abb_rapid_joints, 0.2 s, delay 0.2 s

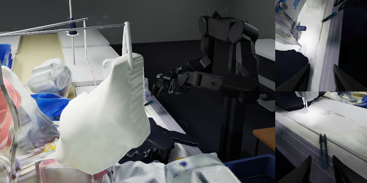R joints 11 23 2 -92 -13 32 11, 365 -212 52, 75 51 -42, 58 -82 4, 40. L joints 27 -47 -43 108 37 -38 -39, 367 123 191, 30 -67 -68, -95 -16 -26, 44. Camera 1052 1840 859, -25 -91 -34, -96 27 0
T_ROB_R: MoveAbsJ [10.9,22.5,1.8,-91.5,-12.7,32.1,11.2], vmax, fine, tool0;
T_ROB_R: g_MoveTo 39.9;
T_ROB_L: MoveAbsJ [27.0,-47.5,-42.7,108.1,36.6,-38.5,-38.9], vmax, fine, tool0;
T_ROB_L: g_MoveTo 43.8;

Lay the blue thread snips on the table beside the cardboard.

T_ROB_R: MoveAbsJ [12.2,21.4,0.9,-90.5,-12.9,30.8,9.9], vmax, fine, tool0;
T_ROB_R: g_MoveTo 40.3;
T_ROB_L: g_MoveTo 44.8;
